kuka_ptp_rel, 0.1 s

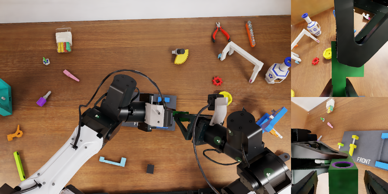R joints 27 40 42 -32 -16 41, 219 -85 258, 61 63 -49, 18 -71 -68, 54. L joints -34 78 53 -11 46 52, 243 -53 232, 7 -91 -41, -93 9 -36, 12. Camera 33 35 906, 36 -2 -93, -4 -100 1

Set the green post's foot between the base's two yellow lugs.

R: PTP_REL {A1 0.25, A2 0.48, A3 -0.21, A4 0.76, A5 0.20, A6 0.12}
R: GRIP(53.5)
L: GRIP(0.0)
